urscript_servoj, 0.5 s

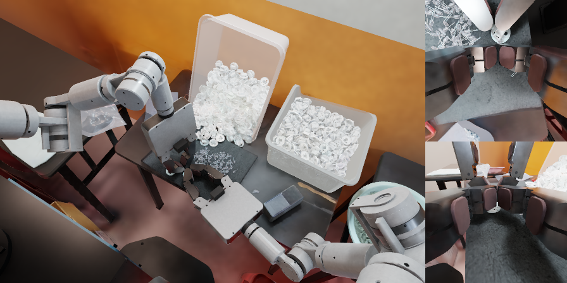R joints -23 77 -58 -76 92 -55 -10, 426 36 39, 33 92 -19, 94 -35 -3, 12. L joints -131 -100 150 -95 -39 114 32, 435 69 18, -2 -12 -99, -94 34 -2, 13. Camera 75 -252 932, 47 26 -85, 49 -87 0
servoj([-0.3936, 1.3488, -1.0147, -1.3236, 1.5986, -0.9516, -0.1795]) # right
rq_move(225) # right
servoj([-2.2880, -1.7453, 2.6173, -1.6533, -0.6845, 1.9887, 0.5558]) # left
rq_move(223) # left

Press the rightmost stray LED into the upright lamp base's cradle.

servoj([-0.3945, 1.3520, -1.0188, -1.3151, 1.5923, -0.9520, -0.1635]) # right
servoj([-2.3418, -1.7208, 2.5525, -1.7025, -0.7452, 2.0650, 0.5563]) # left
rq_move(224) # left
